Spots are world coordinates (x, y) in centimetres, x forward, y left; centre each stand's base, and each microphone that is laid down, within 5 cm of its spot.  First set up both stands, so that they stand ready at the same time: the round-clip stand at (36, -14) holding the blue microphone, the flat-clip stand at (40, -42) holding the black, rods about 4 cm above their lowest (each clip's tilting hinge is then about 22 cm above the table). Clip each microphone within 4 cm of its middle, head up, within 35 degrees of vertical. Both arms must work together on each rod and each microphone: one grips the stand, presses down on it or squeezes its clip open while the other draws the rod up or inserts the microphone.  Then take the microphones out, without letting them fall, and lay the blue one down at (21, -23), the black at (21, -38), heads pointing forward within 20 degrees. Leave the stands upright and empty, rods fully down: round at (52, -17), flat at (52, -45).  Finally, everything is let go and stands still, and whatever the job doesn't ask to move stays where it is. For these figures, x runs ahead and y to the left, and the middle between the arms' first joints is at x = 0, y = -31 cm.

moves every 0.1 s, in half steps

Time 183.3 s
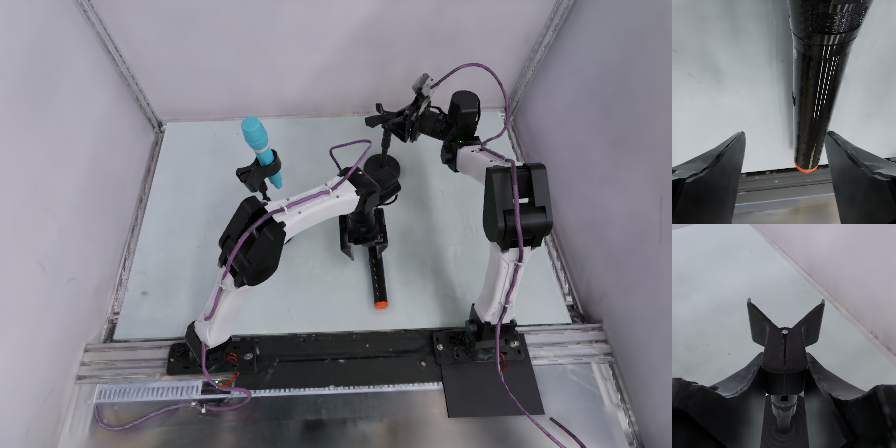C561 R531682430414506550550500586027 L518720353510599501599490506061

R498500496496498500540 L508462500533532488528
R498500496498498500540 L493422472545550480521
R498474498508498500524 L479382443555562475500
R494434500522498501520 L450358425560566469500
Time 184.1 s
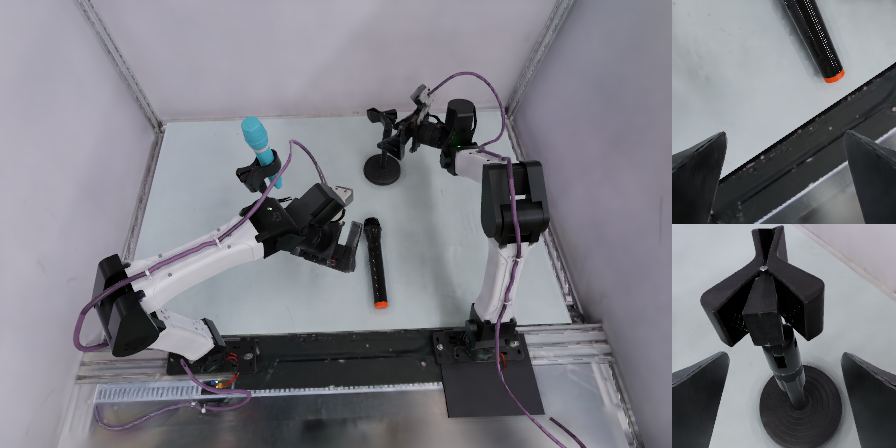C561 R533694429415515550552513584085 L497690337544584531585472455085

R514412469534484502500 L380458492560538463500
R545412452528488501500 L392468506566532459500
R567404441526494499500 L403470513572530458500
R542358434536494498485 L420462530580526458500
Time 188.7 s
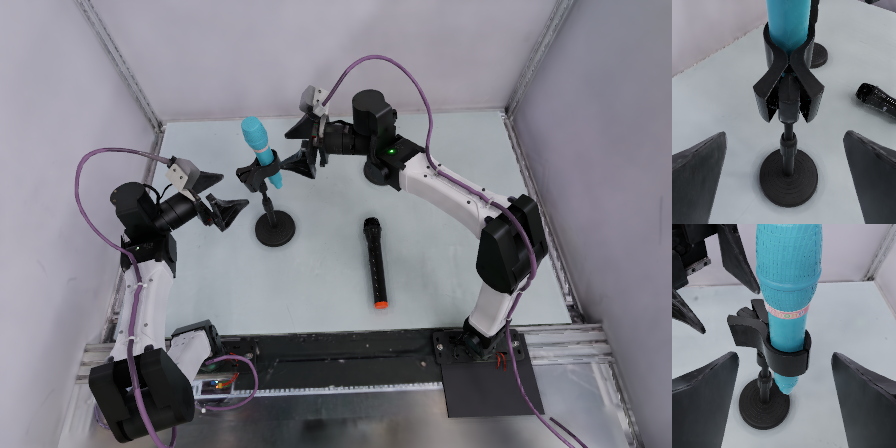C561 R471650381401507513512490599071 L446669371571507570571499429085

R413528519494504496500 L555502563502498498500
R421548520490502491500 L558494545502504498500
R437554519488504491500 L548484533504506498500
R467544518490506491500 L523470521508502498500
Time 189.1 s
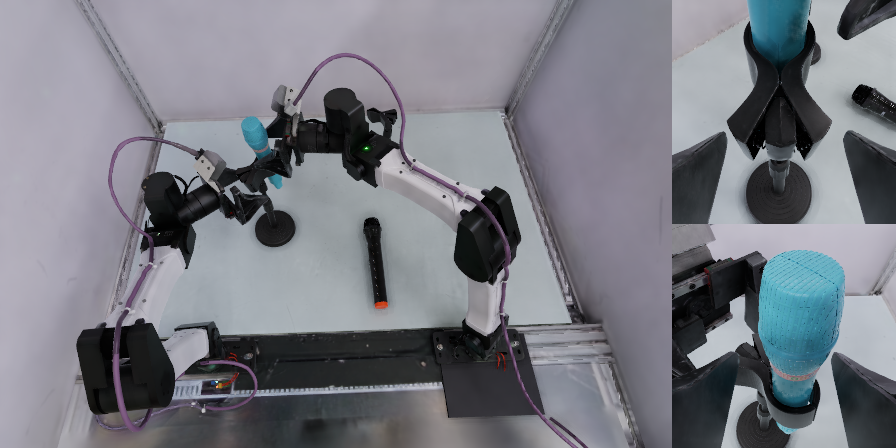C561 R460651381401507510510490599071 L455675376574511567567495426085

R485532517492506494500 L509460517510500499500
R493528516494506496500 L503454512512498499500
R493530514494506496500 L503454510512500499500
R493534514492506496500 L503454510512500499500
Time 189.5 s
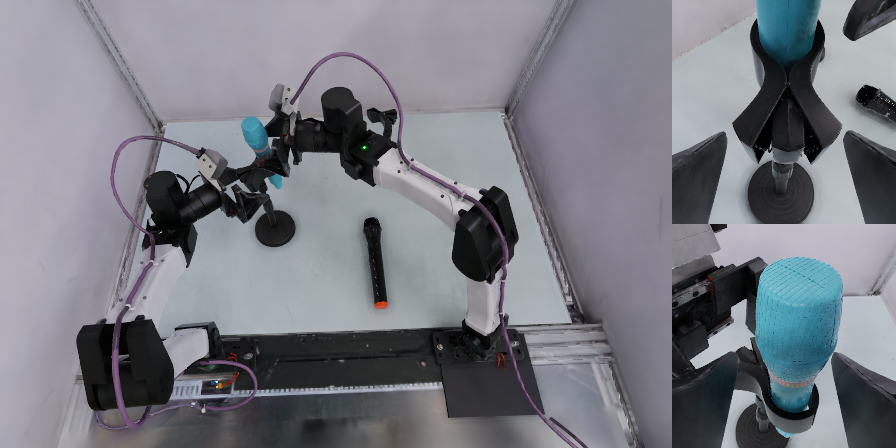C561 R459651382401507511510490599071 L455675377572511568569495428085

R493534514492506496500 L506454508512500499500
R493534512492504496500 L506460506510502499500
R494530508494502496500 L504476502508502498500
R498518504 L502490500
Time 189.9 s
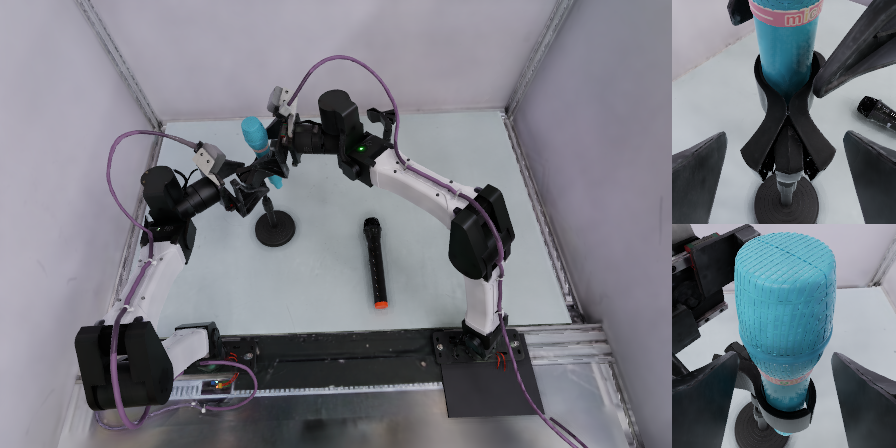C561 R458655383401509513512492599071 L456670378573507568568498427085

R500508500
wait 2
L500504498
L500504498
L500504498
L500504498
L500504498
L500504498
L500504498
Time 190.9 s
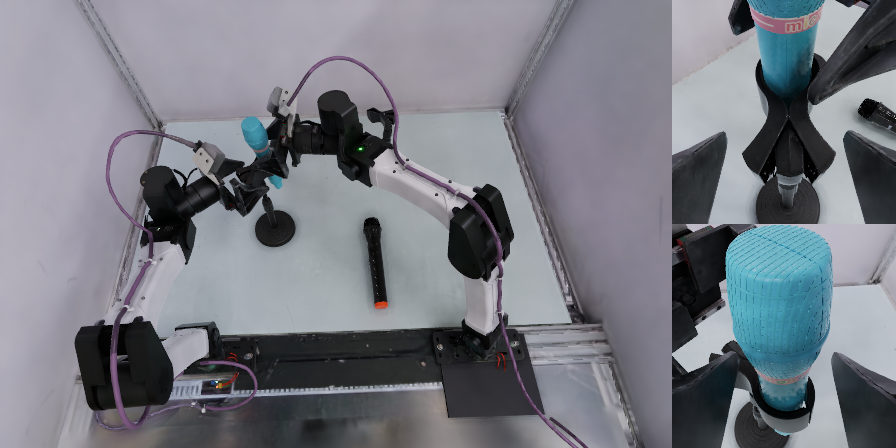C561 R458655384401510514513493599071 L456669378573507568568499427085

R500502498500500500460 L502504498
R500500498500500500460 L504504496
R500498498500500500460 L504504496
R500494498500500500466 L504504496
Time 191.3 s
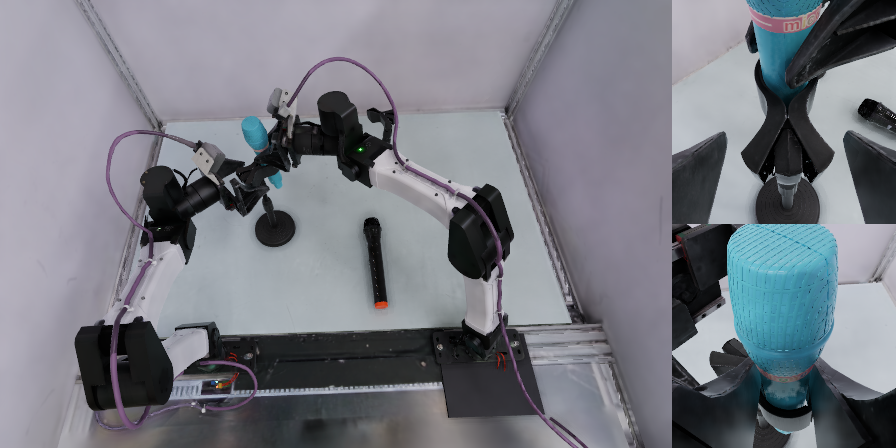C561 R458656384401510513513493599034 L456669378573507568568499427085

R500496498500500500467 L502504496
R500494498500500500467 L502504498
R500496498 L500504498
R500496498 L500506498
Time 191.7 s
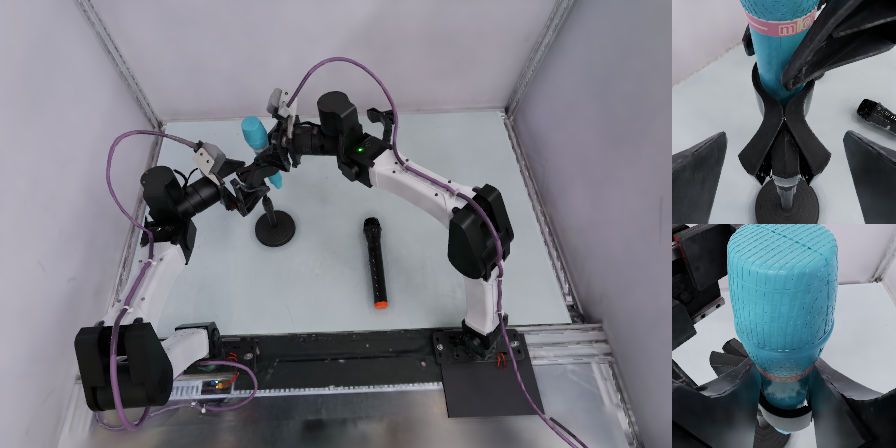C561 R458656384401510513513493599034 L456669378573506568568499427085

R502494500 L500506500498500500460
R500496500 L502506500498500500460
R500496500 L500506500498500500460
R502494500 L500506496496502500460
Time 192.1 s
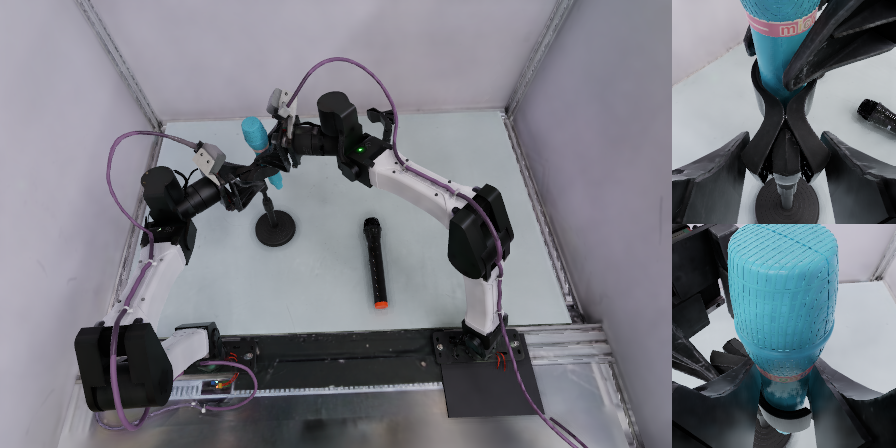C561 R458656383401511513513493599034 L456669378573506568568499427051

R500494500 L498506496498502500460
R500494500 L496506494498502500460
R500492500 L494504494
R500492500 L496504492498500500490
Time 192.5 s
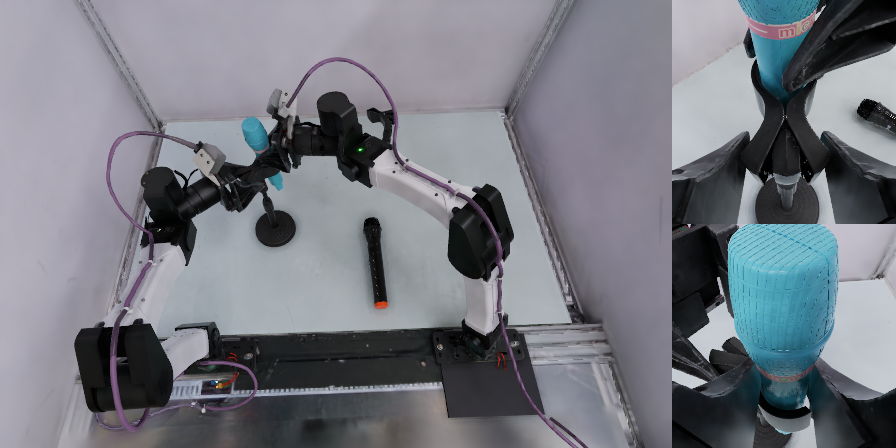C561 R458657383402512513513494599034 L456669378573506568568499427051

R500490500 L496504494
R500490500 L496504494
R500488500 L496504496
R500488502 L496504496
R500488502 L496504496
R500490502 L496504498
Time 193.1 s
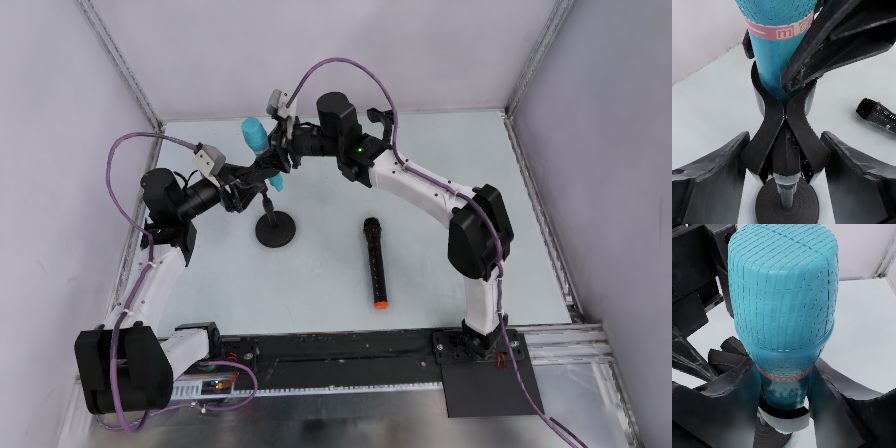C561 R458657383402512513513494599034 L456669377573506568568499427051

R500490502 L496504498
R500490502 L498504498
R500490502 L498504498
R500492502 L498504500
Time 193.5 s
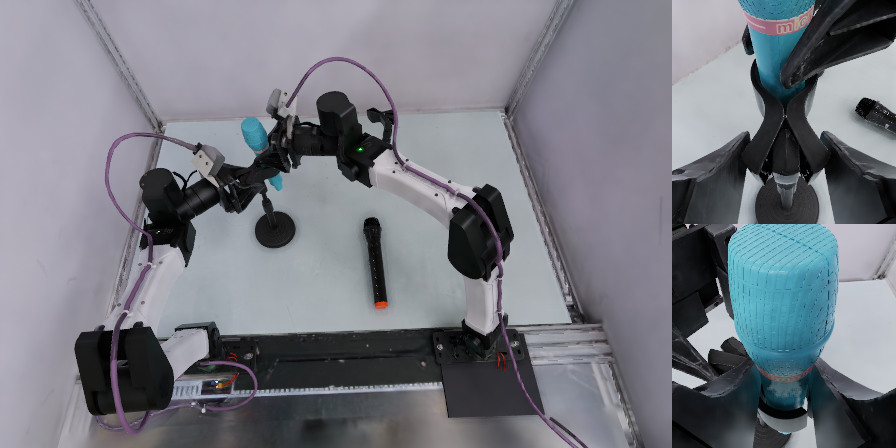C561 R458656383401511513512494599034 L456669377573506568568499427050

R500494502
R502496502
R500496502
R502496502
R502496502
R500496502
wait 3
L500504502498500500537
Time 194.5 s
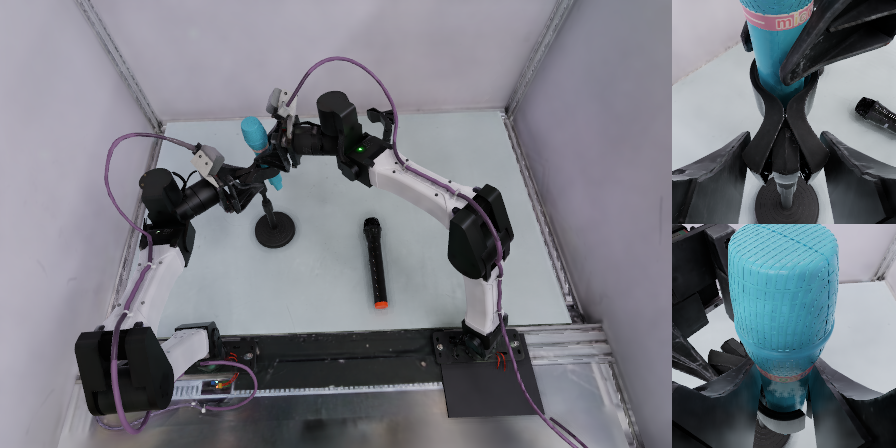C561 R458656383401511513512494599034 L456669377573506568568499427050

L502504502498500500537
L502502502498500500534
L500496502
L502490502
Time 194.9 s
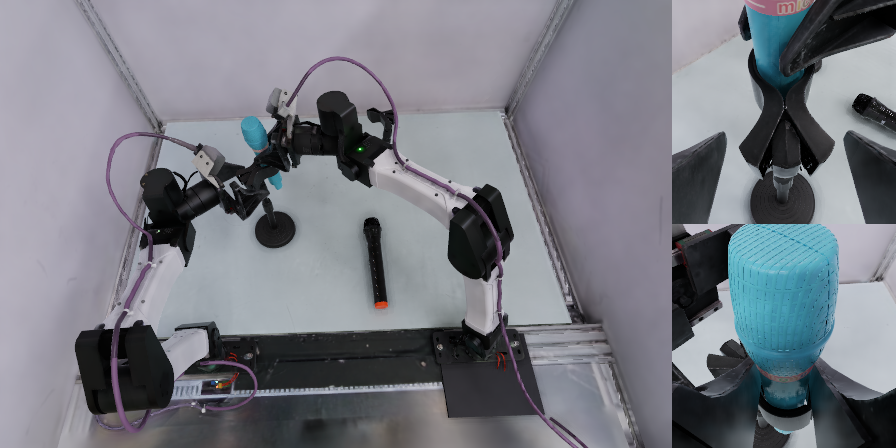C561 R458656383401511513513493599034 L456671377573508567568496427085

L504488504
L504488506
L506488506
L506488506
L504486506
L502484508506500500500
L502484506506500500500
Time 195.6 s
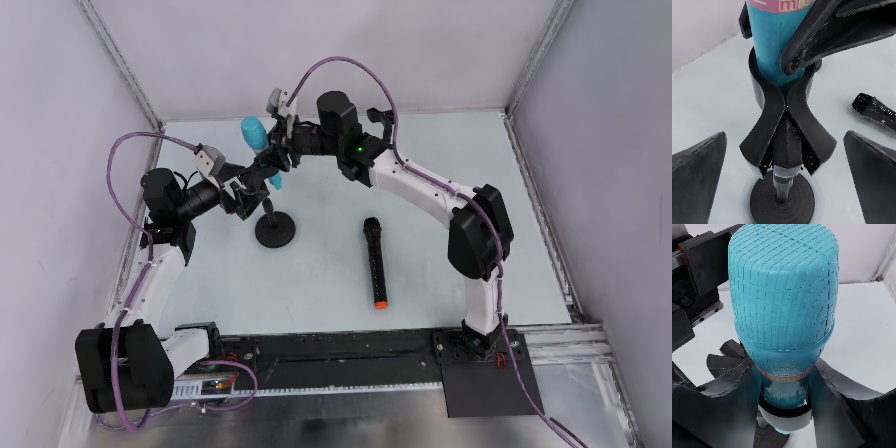C561 R458656383401511513513493599034 L456671377573509567568496427085

L502484506506500500500
L502482506508500500500
L504482504508500500460
L504484504506500500460
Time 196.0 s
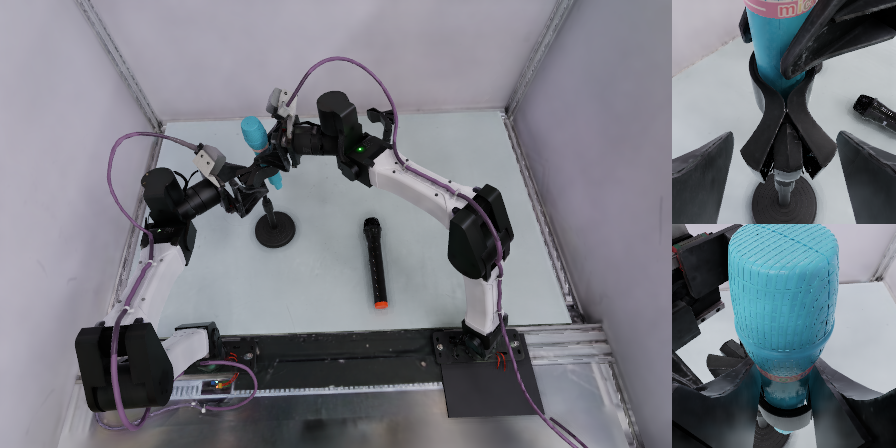C561 R458656383401511513513493599034 L456671377574508567568497426063

L500488502504500500460
L496492500502498500460
R502506498 L494492498502500500460
R502508498 L492492496502500500460
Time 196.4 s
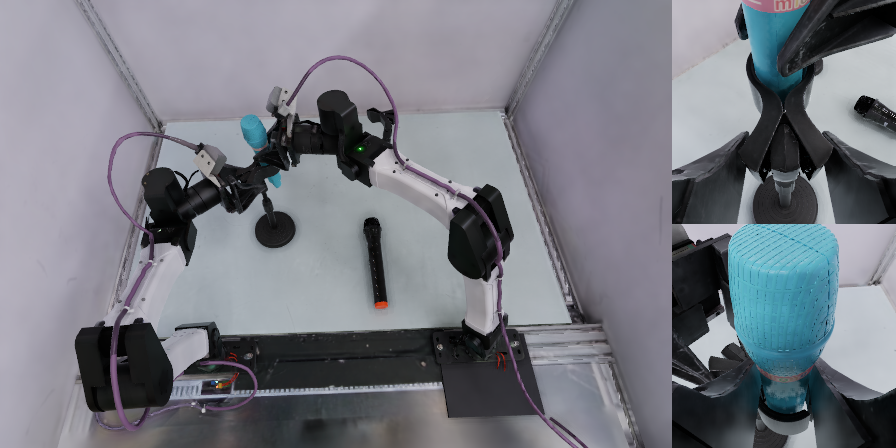C561 R458655383401510513513492599034 L456670377574508567568498426051

R502508498 L490492491
R502508498 L490492491
R502508498 L491492489
R502508498 L490492491
R500508498 L490492491
R500508498 L492492492
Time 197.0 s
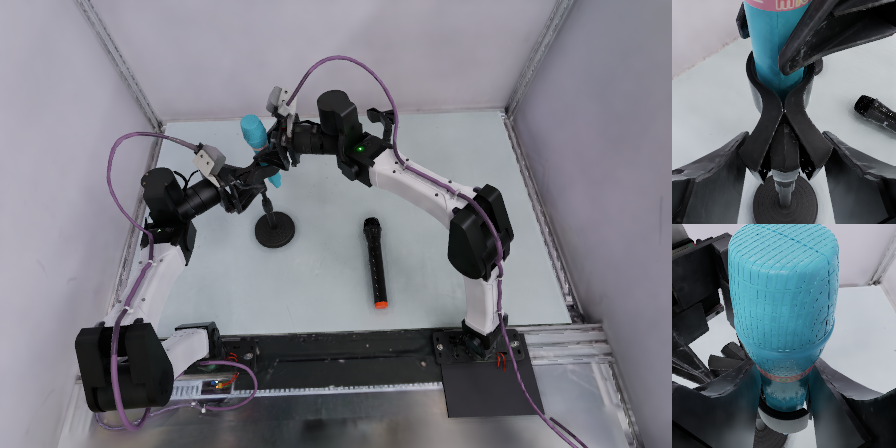C561 R458655383401510514513492599034 L456670377573508567568498426051

R502508498 L492492492
R502508500 L494492492
R502508500 L496492496
R500508498 L498494498
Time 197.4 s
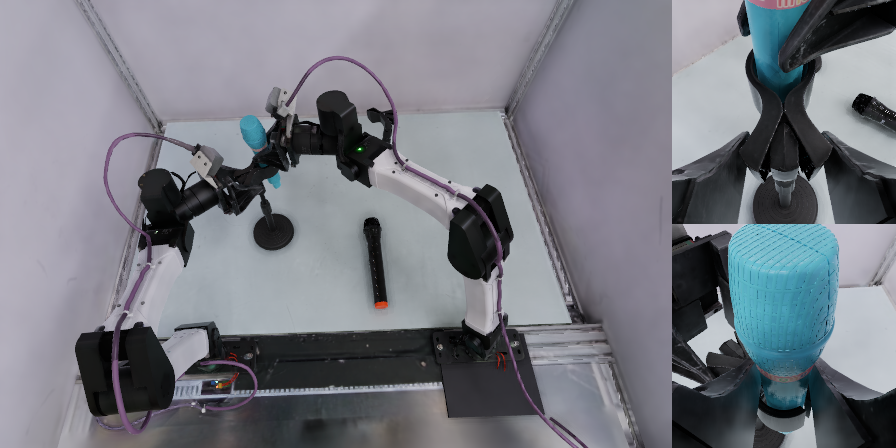C561 R458655383401510513512492599034 L455670376574508567568497426050

R502508498 L500494500
R502508500 L500494500
R502506500 L500494500
R502508498 L500494500
R502506498 L500494500
R500506500 L500494502
L500494502
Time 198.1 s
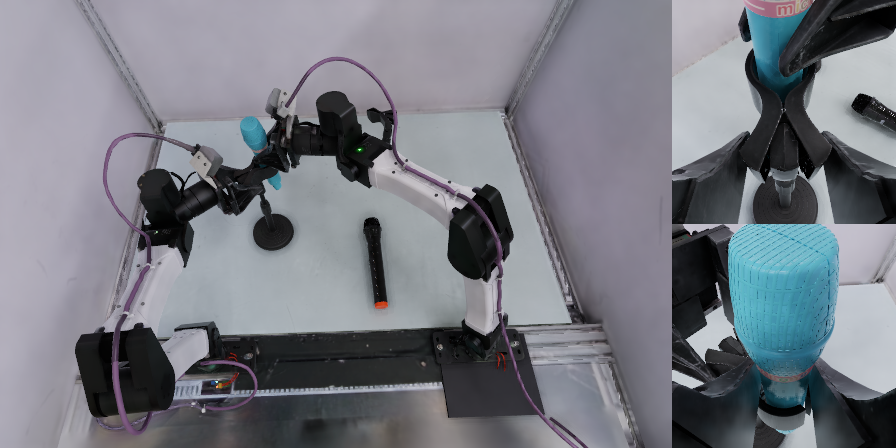C561 R458656383401510513512493599034 L455670376574508567568497426050

L500496502
L500496502
L500496502
L500496502
R502500498496500498490 L500496502
R502502496494500496490 L500496502
R500484494494500496490
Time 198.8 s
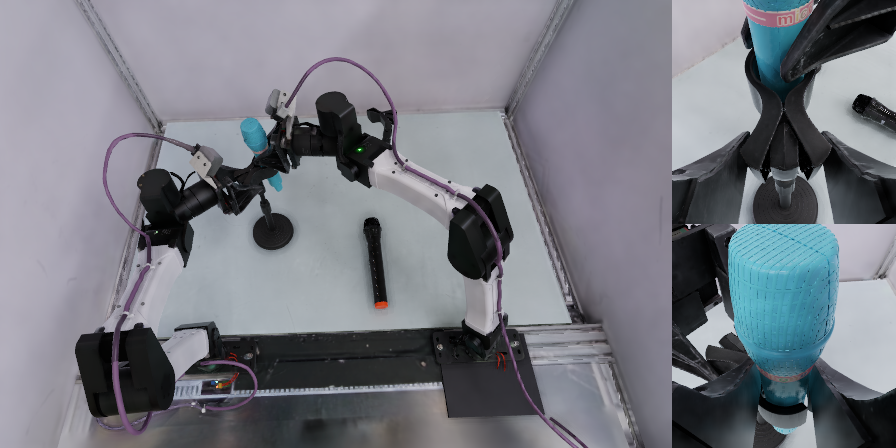C561 R458656383402512513512494599034 L455670376574507567567498426050

R498464492
R492424492500500506490
R488392493505498514490 L498500502500498500460
R492380496507498522490 L498502502498498500460
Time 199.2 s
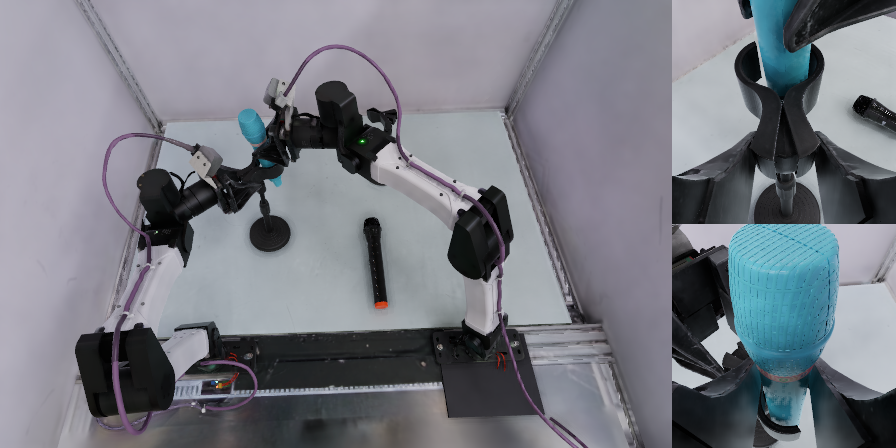C561 R458648382401510513513494599034 L455669376574506567567499426033

R494388494507496524490 L498502500498498500462
R501392488506494530490 L500504500496498500472
R509378484510492539490 L500506500496500500481
R525366479514492547490 L500506498496500500481
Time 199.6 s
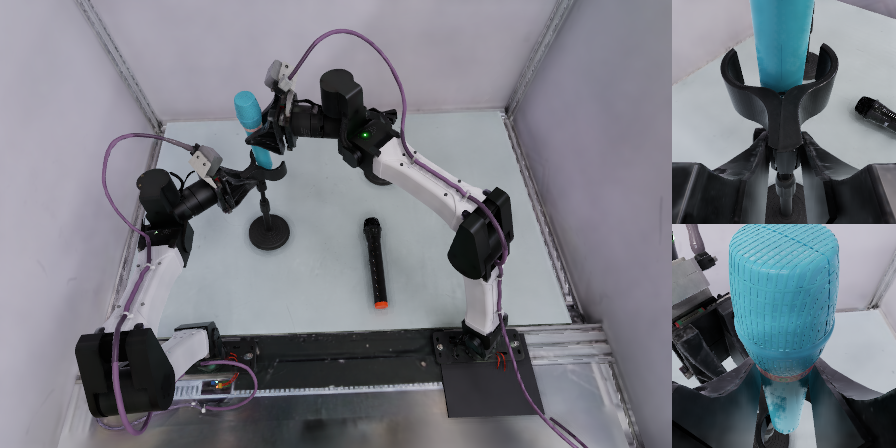C561 R458639382401503512512495599034 L455669376573506568568499426019

R543358474515492551490 L502506498496500500481
R559386475510494543490 L502506498
R565420483506496534490 L502506498
R550448493503498522490 L502506498
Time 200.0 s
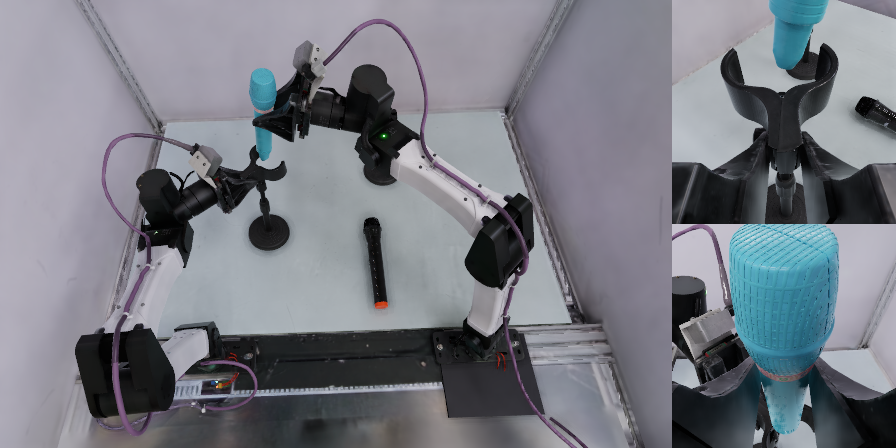C561 R466623379402482511512493599034 L455669376573506568568499427019

R532466502501500516490 L502506498
R512478503501500510490 L502506498
R504488500502498506490 L502506498
R504492500 L502506498
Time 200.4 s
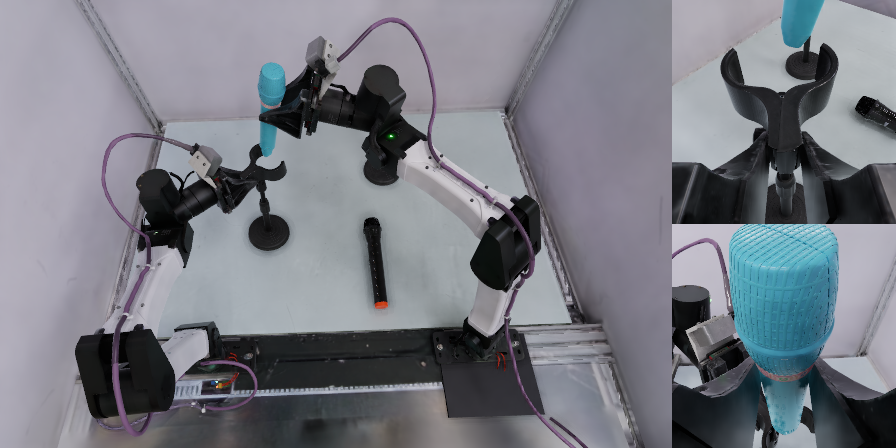C561 R468621379403479510512493599034 L455669376573506568568499427019

R504490502 L502506498
R504492502 L502506500
R504490504 L502504500
R504492504 L502504500
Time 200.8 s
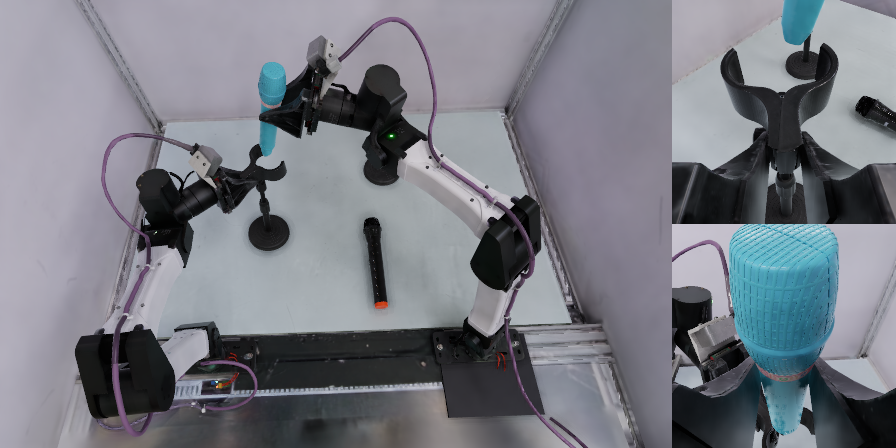C561 R469620379403478509511493599034 L455669376573507568568499427019

R502496502 L500504500
L500504500
L500504500
L502504500
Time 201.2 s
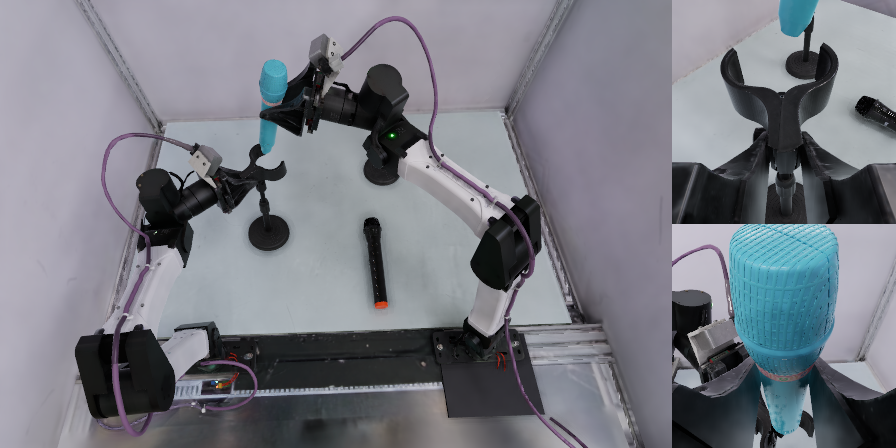C561 R469619379403477509511492599034 L455669376573507568568499427019

R498504502 L500504500
R498504502 L500504500
R498504502 L500504500
R498504502 L500504500
R498504502 L500504500
R498504502 L500504500
R506526500470516490490 L500504500
R512548497443532481490 L500504500
R522560467429538474490
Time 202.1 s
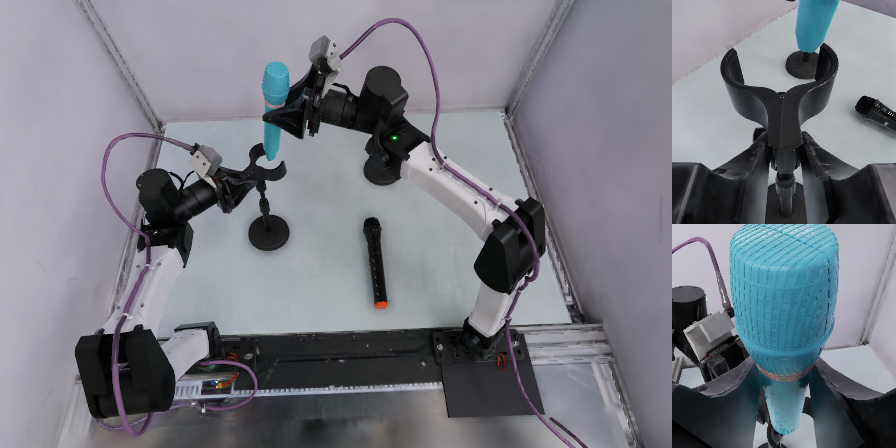C561 R470623379403483519518504598034 L455669376573507568568499427019

R530554433429538472490 L500504500
R532574428436534469490 L500510498494500500490
R533598444438534463490 L500518496490500497490
R530640472436534455490 L500500494490502497490
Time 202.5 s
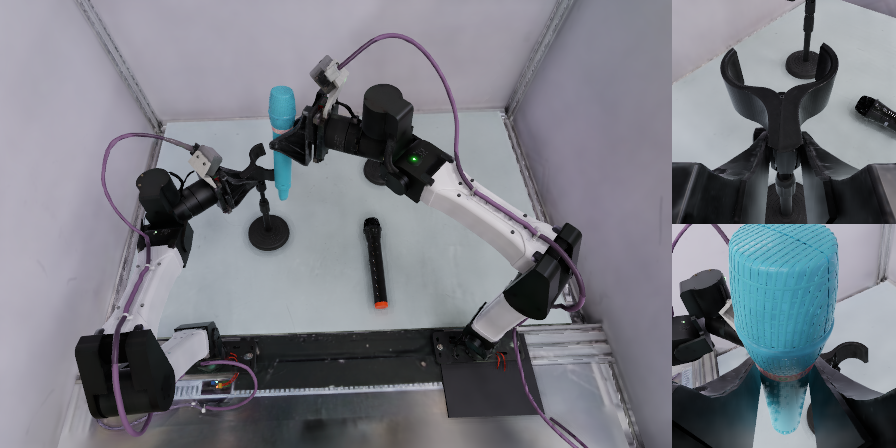C561 R474626367405499532531525592034 L455669376573507568568499427019

R523672489435534448490 L502482494492502498490
R520692491433532444490 L504430502508504498490
R523692489435530443490 L503378512526504499490
R521690489437530443490 L508362538538508500490
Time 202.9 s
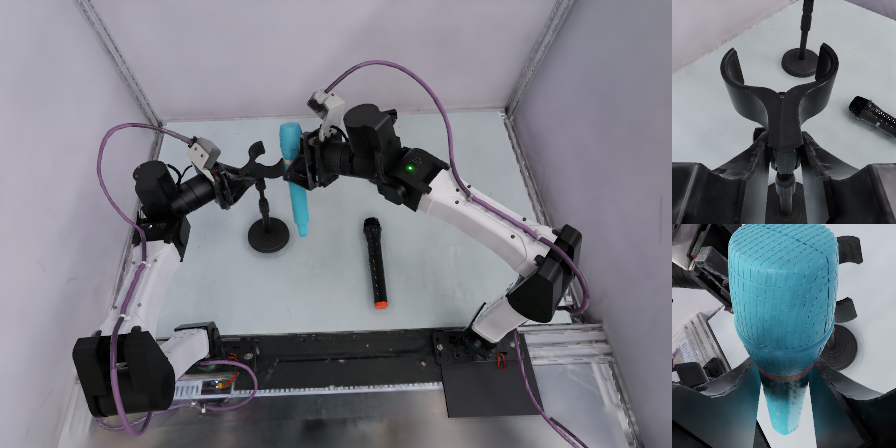C561 R478647365414530541551541576034 L455667376573510568568495427019

R519698489437528441490 L511356561546510498490
R519700487437530439490 L514394585540514498490
R521688481439528441490 L517428599530516496490
R523670475441530443490 L521442603526516495490
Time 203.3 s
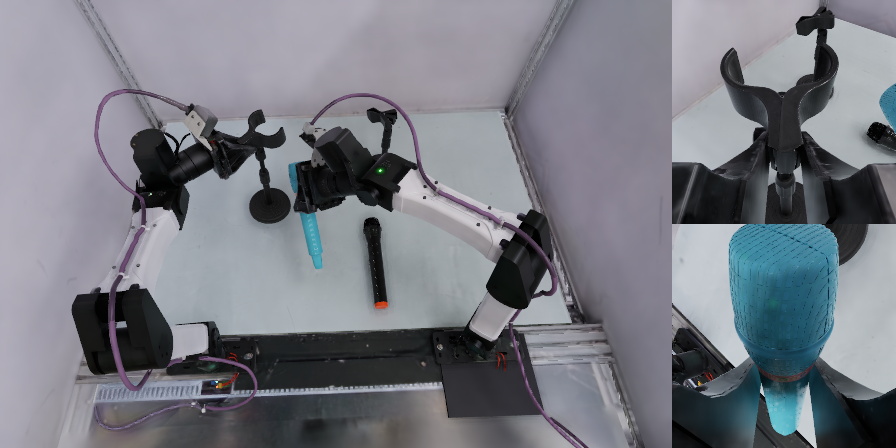C561 R482679363436568535574543552034 L455658392575505565566498425019

R523652473443530445490 L521438605528516495490
R522636469445532447490 L521428603532516496490
R522630465445534447490 L521420603536516494490
R518628461447536445490 L519420601540514496490
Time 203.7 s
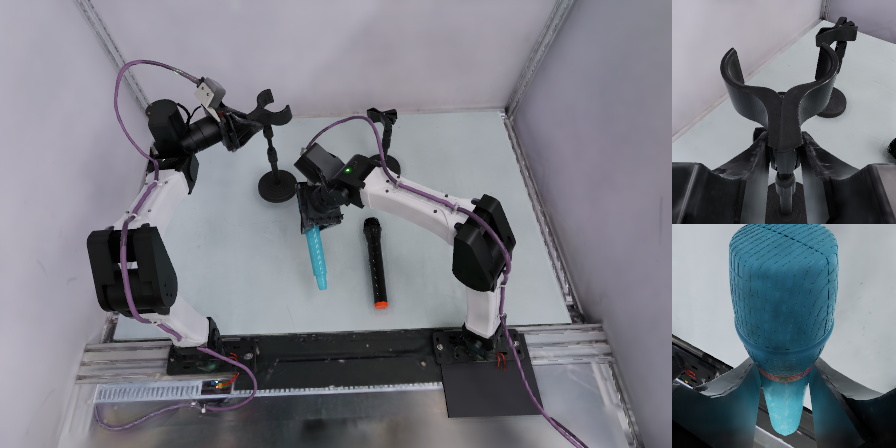C561 R484700360460589522590533529034 L457659411579503561562496421019

R516624457447536445490 L517424597542514496490
R494618470458530456490 L516452571536510498490
R477612483470524466490 L514476547528508497490
R483602487479516475490 L511500517520506499490
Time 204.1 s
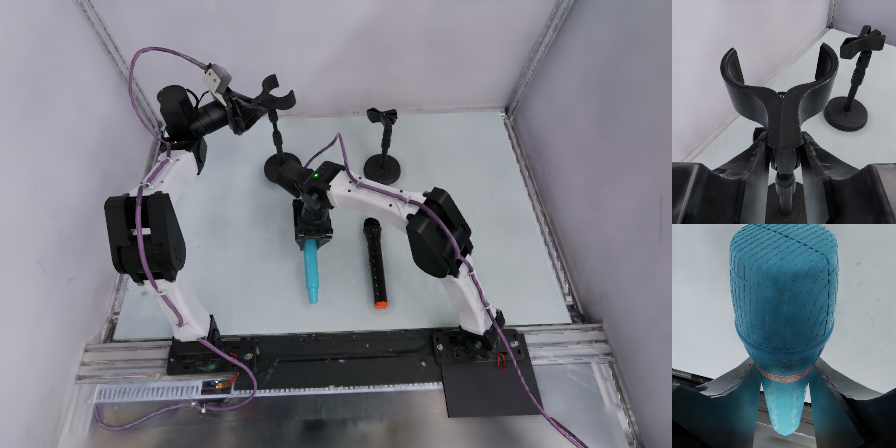C561 R482716357478597509597521512034 L458662423580499559559498420019

R495596484485508479490 L510512505512506499490
R509578482491504483490 L508510496514506499490
R511566485493502488490 L508512492514506499490
R515564481493500488490 L509514490512506499490
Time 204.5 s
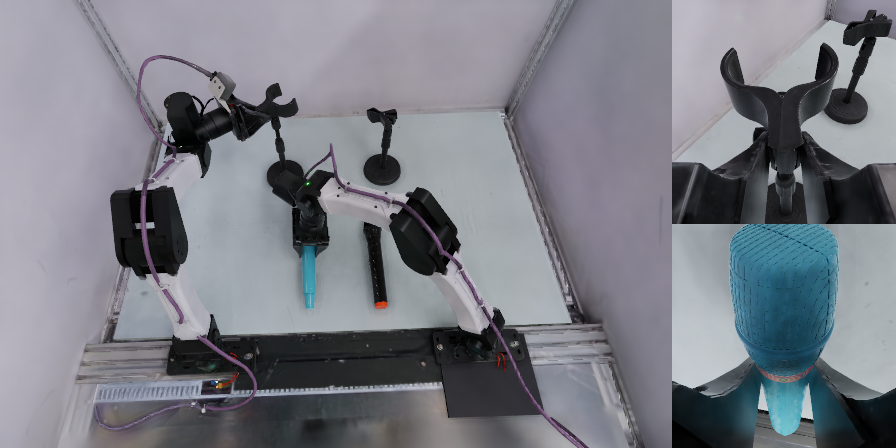C561 R481726357483598505598516507034 L458669424581501558558495419019

R519564479493500486490 L508512492512504499490
R517556479493498486490 L506510492508504498490
R517548481493498486490 L506512494506502498490
R515538483495498486525 L504512494
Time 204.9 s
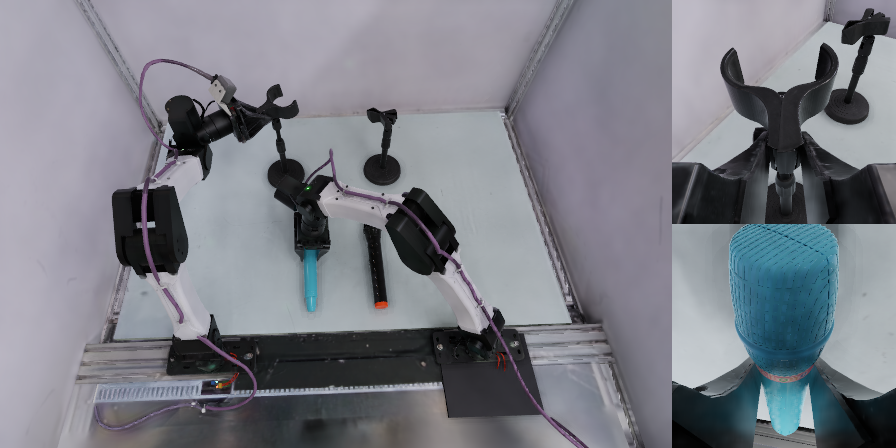C561 R482730356485599504599515506034 L459670424582499557557498418019

R515536483495498488525 L504512494
R523532475491498483524 L504512494
R534532470489498479500 L504510494
R540510466487496477500 L504510494
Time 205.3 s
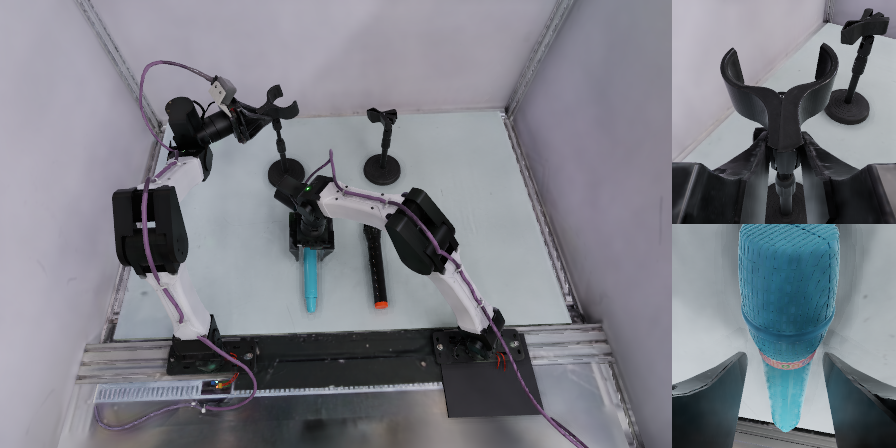C561 R482730356485599504599515506058 L459670424582498557557498418019

R546490464487494475500 L504510496
R538452492499490486500 L504510496
R525414521512488501500 L504508498
R541386558525488513500 L502508498
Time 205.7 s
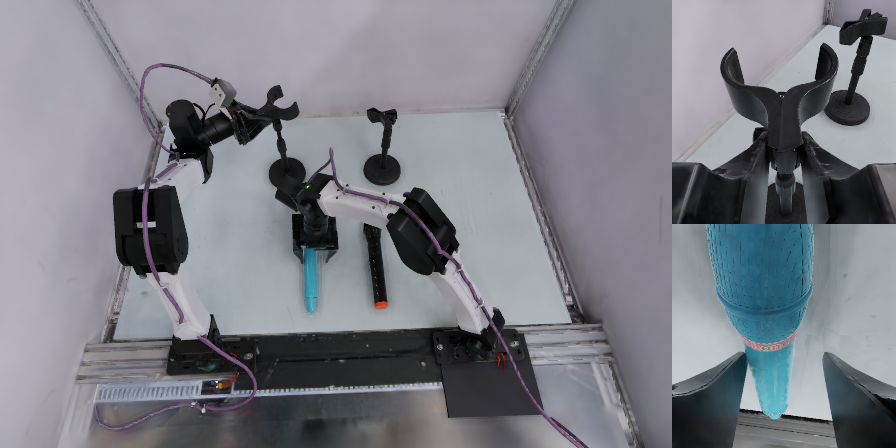C561 R485727355488599502599511508058 L459670423582497557557499418019

R568366584533492522500 L502506500
R601366599537496524500 L502506500
R619388602537498522500 L502506500
R623414593535498520500 L502506500
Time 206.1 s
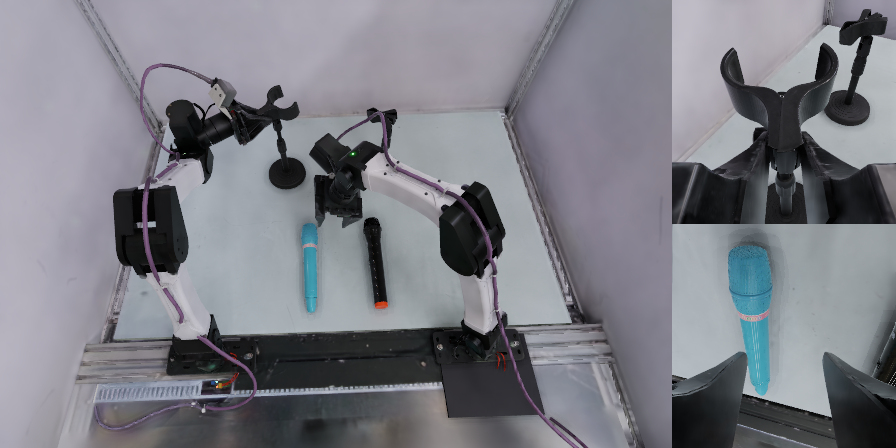C561 R497707369474595518597524508058 L459670423582497557557499418019

R620428584535496520500 L502506500
R622436573531500518500 L502506500
R623434567529506518500 L502506500
R596448547523504513500 L502506500
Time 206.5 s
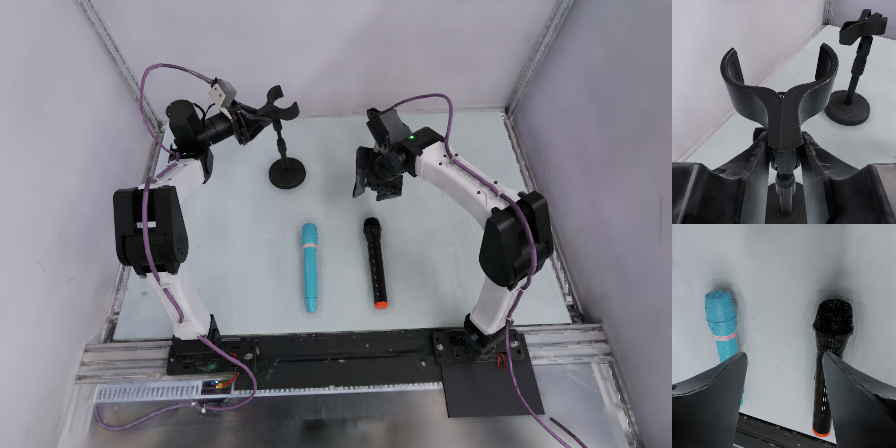C561 R521695384468587537594533504058 L459670423582497557557499418019

R569466530516502509500 L502506500
R530486510508496502500 L502506500
R504500498502492500500 L502506500
R494506492500490500500 L502506500
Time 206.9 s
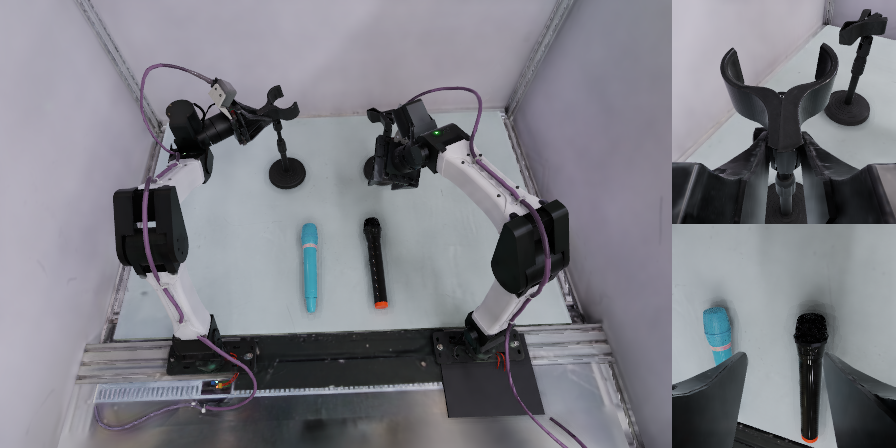C561 R527691388467584543593536503058 L459670423582497557557499418019

R494506492500492500500 L502506500
R494506492500492500500 L502506500
R494504492500492498500 L500506500
R496502494500494500500 L500506500
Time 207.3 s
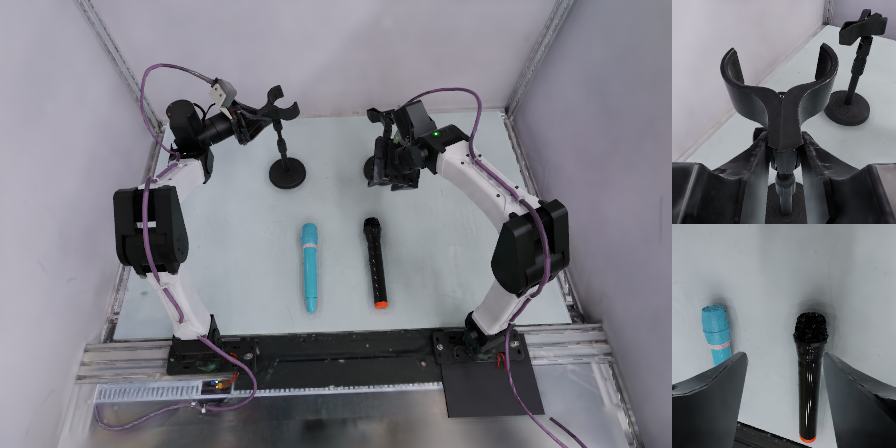C561 R527692387466584543593536505058 L459670423582497557557499418019

R498500496 L500506500
R498500496 L500506500
L500504500
hold
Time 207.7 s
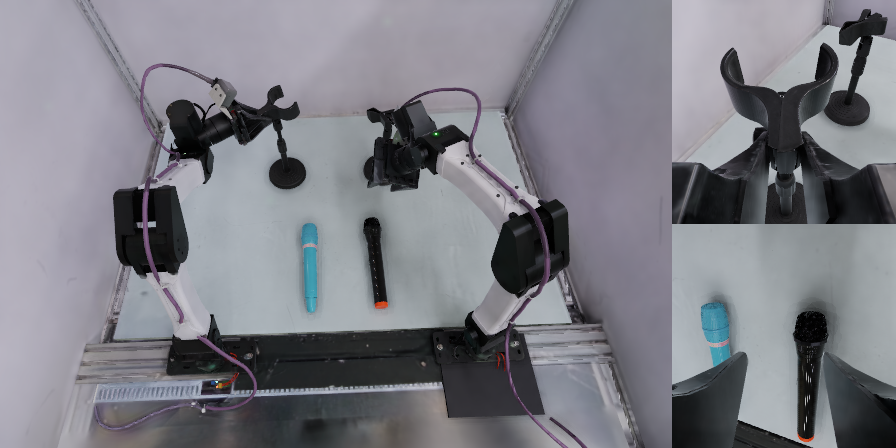C561 R527692387465584542593536506058 L459670423582497557557499418019

hold
L502554494476502499490
L503606488454502498490
L503644480438502497490
L506682470422502496490
L506718460414502495490
L507746450404502493490
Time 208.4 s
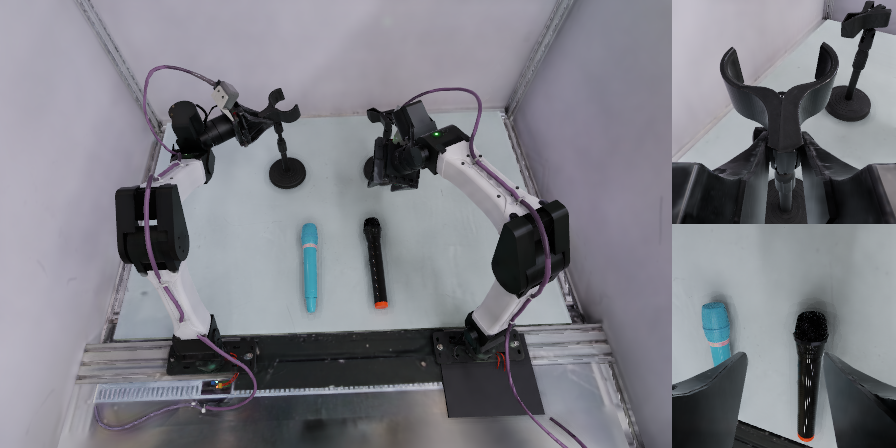C561 R527692387465584542593536506058 L459674424582499557557498418019

L505744444408502493490
L505732442412502491490
L505716438416502490490
L505718438414500489490
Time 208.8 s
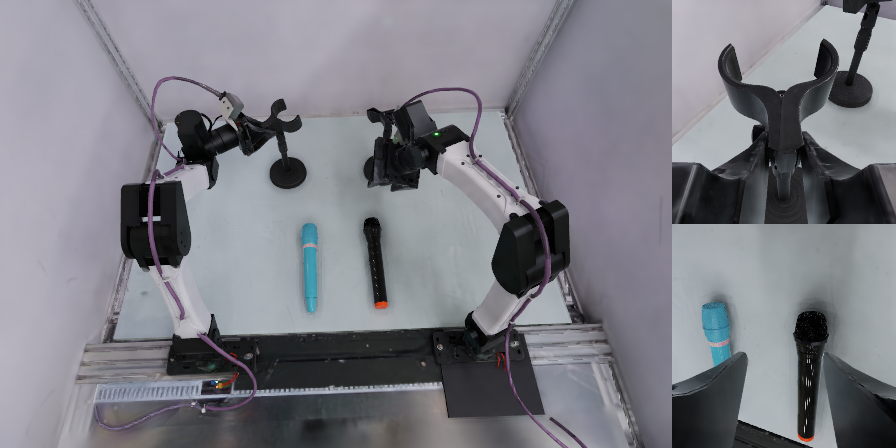C561 R527692387465584542593536506058 L460681423583501556556499417020

L503712440414500489490
L503708440412498489490
L503706440410500489490
L503706440410500491490
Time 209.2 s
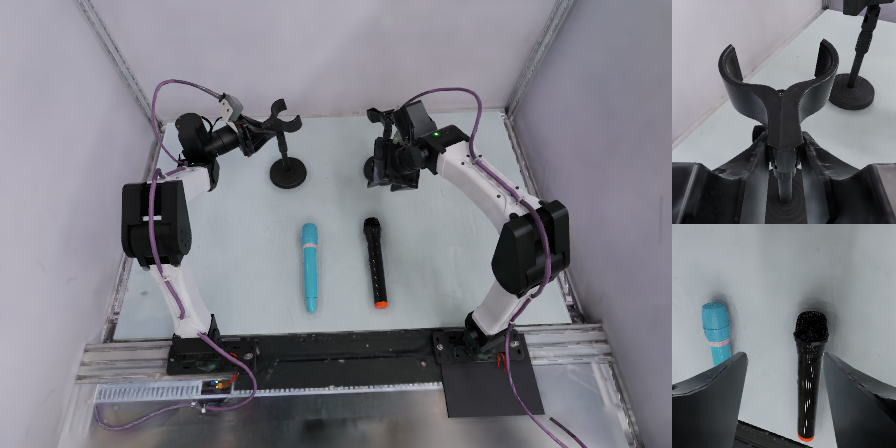C561 R527692387465584542593536506058 L460682423583499556556499417019

L503706440410500491490
L503706440410500491490
L500656458432500492490
L499608476454498494490
L497568484470498494490
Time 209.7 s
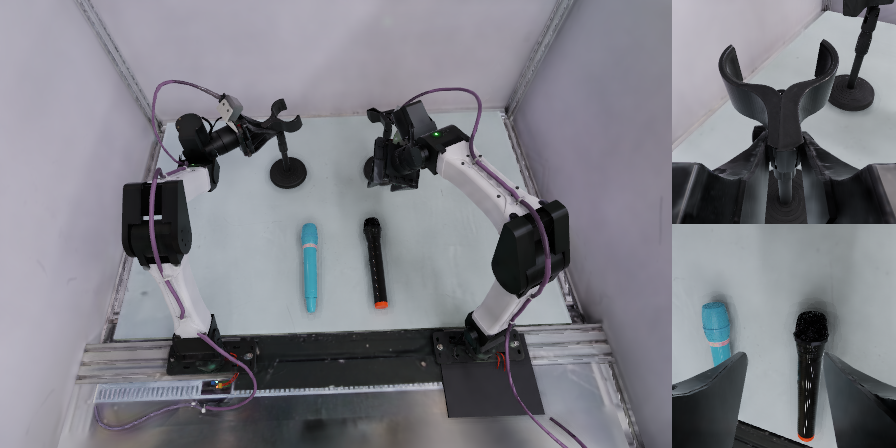C561 R527692387465584542593536506058 L460682424583498556556499417019

L496538494484498497490
L496524494490498497490
L496504496498498498490
L496506496
L496506496
L496508496
L496508496
L496508496
L496508496
L496508496
